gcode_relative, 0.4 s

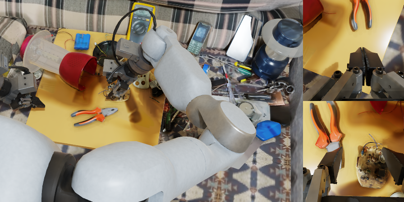R 487 -43 65, -7 54 -84, 99 12 0, 59. L 366 132 120, 19 -46 -87, -92 -39 0, 4. Camera -125 -290 1121, 49 8 -87, 17 -99 0

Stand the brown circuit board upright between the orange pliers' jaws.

T1 G91 G1 X18.2 Y-9.6 Z4.2 A0.7 B0.0 C-4.5 S60.2
T2 G91 G1 X0.0 Y0.0 Z0.0 A0.0 B0.0 C0.0 S3.5
